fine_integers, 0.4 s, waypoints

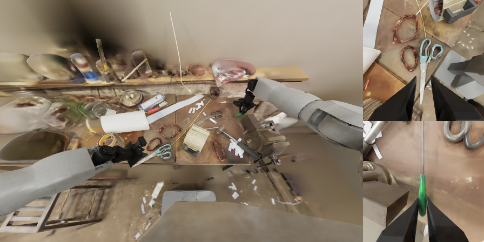R 657 -373 53, -32 7 -95, 91 31 -28, 16. L 347 269 110, 32 -44 -84, -82 -58 0, 32. Base. Camera 160 62 726, 54 1 -84, 0 -100 -1
65717,-37345,5252,-16742,-22877,1915,1626,34747,26928,10994,24753,-12790,7390,3162,0,0,0

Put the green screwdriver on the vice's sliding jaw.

64633,-37591,14873,-18174,-23390,96,0,34739,26922,10987,24746,-12787,7383,3180,0,0,-5
